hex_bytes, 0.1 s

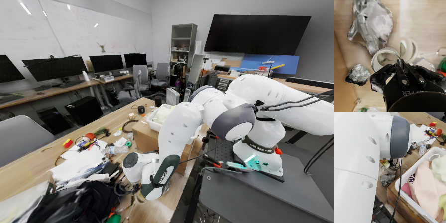R -150 756 218, 0 100 0, -49 0 -87, 7. Camera 789, 1 58 82, 100 -2 0

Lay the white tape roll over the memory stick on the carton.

8008008008127F57FEFF6
